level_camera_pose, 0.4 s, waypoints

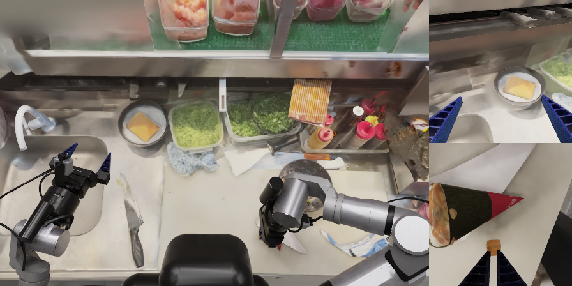R 151 1134 188, -8 99 -13, 8 -12 -99, 11. L -348 994 408, 26 22 94, 96 2 -27, 103. Camera 1211, 1 92 40, 100 -1 0
R538783297492599487508488401011 L413749352526522594596502473103

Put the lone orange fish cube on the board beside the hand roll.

R538786297492599487508487401008
